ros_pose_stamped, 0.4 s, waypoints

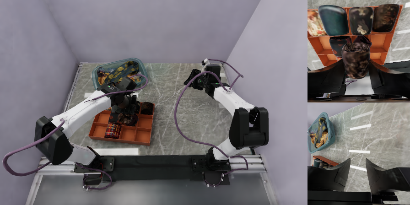R 431 -219 157, 75 33 -58, 7 -90 -43, 46. L 240 145 148, 31 -4 -95, -16 -99 -1, 60. Camera -119 10 858, 51 -2 -86, -1 -100 2
right_pose: {position: {x: 0.4314, y: -0.2186, z: 0.1565}, orientation: {x: -0.886, y: 0.058, z: -0.407, w: 0.214}}
right_gripper: {position: 0.0461}
left_pose: {position: {x: 0.2395, y: 0.1453, z: 0.1479}, orientation: {x: 0.984, y: -0.077, z: 0.159, w: 0.008}}
left_gripper: {position: 0.0601}

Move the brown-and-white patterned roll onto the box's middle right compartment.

right_pose: {position: {x: 0.4313, y: -0.2185, z: 0.1564}, orientation: {x: -0.886, y: 0.058, z: -0.406, w: 0.214}}
right_gripper: {position: 0.0456}
left_pose: {position: {x: 0.2369, y: 0.0638, z: 0.1564}, orientation: {x: 0.982, y: -0.055, z: 0.181, w: 0.006}}
left_gripper: {position: 0.0400}
